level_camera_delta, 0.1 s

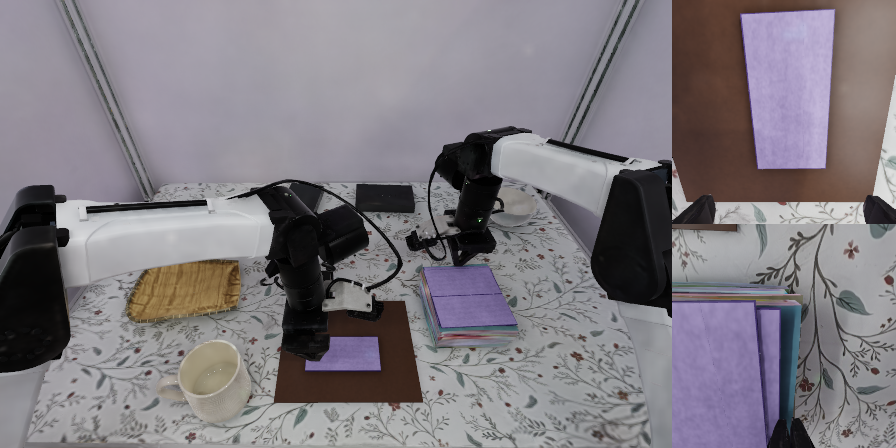R 236 499 481, 0 100 -1, -4 1 100, 0. L -40 504 327, 10 100 1, -3 2 -100, 84. Camera 578, -1 64 77, 100 1 0

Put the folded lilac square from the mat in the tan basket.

R500500500500500500500 L515497498500498505501
